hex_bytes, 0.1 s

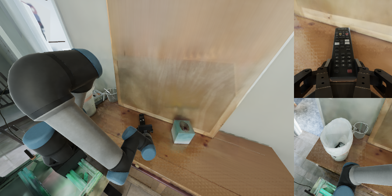R 0 617 451, -12 47 88, 99 0 14, 40. Camera 639, 3 58 81, 100 -5 0

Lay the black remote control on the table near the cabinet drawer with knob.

8257FF7E78008008003D2
